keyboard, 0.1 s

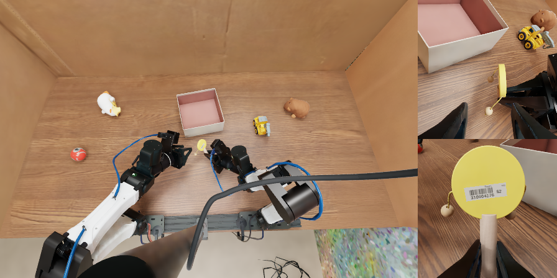R 4 832 272, -77 43 47, 57 14 81, 13. L -83 746 264, 60 54 59, 80 -45 -40, 40. Camera 893, 1 92 38, 100 -1 0

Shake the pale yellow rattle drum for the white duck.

R> r1 x13 L> f1 x1
